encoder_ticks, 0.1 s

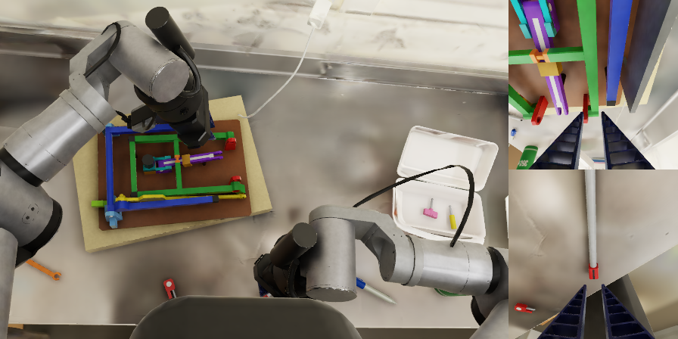R joints -55 -64 65 -136 -74 79 33, 167 -134 50, -14 11 -98, -65 -76 0, 22. L joints -75 27 -44 -60 76 81 -47, 485 -6 109, 5 -33 -94, 99 11 1, 25. Camera 142 10 878, 32 -13 -94, 1 -99 14
1427,1319,2787,496,1203,2941,2424,22,1192,2360,1553,1367,2910,2970,1511,25

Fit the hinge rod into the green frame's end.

1427,1319,2787,496,1203,2941,2424,24,1186,2348,1554,1387,2908,2962,1495,26
